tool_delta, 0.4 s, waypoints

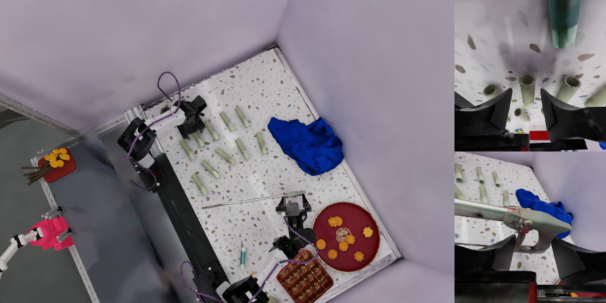R 270 1265 28, -4 17 98, 93 -35 10, 72. L -152 1414 312, -2 100 -2, 86 3 50, 58. Camera 1434, 0 99 16, 100 0 0

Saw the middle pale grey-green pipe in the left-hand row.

R500500500500500500458 L499523455500500498500
